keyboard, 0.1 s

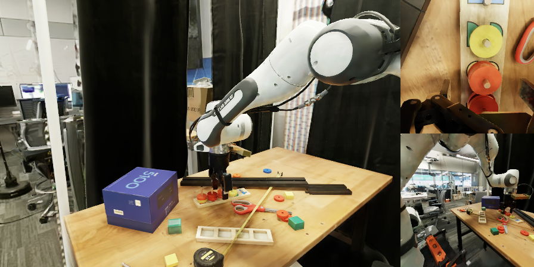R 59 438 808, 1 100 -1, 35 -2 -94, 81. Camera 462, -1 24 97, 100 3 0

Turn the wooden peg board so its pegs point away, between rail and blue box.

-
